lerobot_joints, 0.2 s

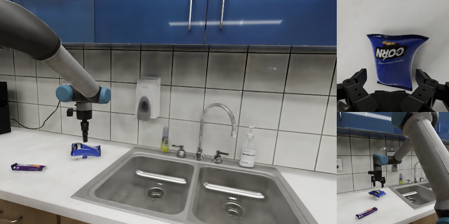R joints -175 -59 89 -120 -90 -124, 646 196 105, 1 0 -100, 77 64 0, 85. Camera -156 -447 429, 96 23 -17, 25 -97 6
{"j1.pos": -174.5, "j2.pos": -58.7, "j3.pos": 88.5, "j4.pos": -120.1, "j5.pos": -90.2, "j6.pos": -124.3, "grip.pos": 100}

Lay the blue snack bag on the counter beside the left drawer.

{"j1.pos": -175.2, "j2.pos": -57.9, "j3.pos": 87.6, "j4.pos": -119.3, "j5.pos": -89.8, "j6.pos": -125.4, "grip.pos": 100}
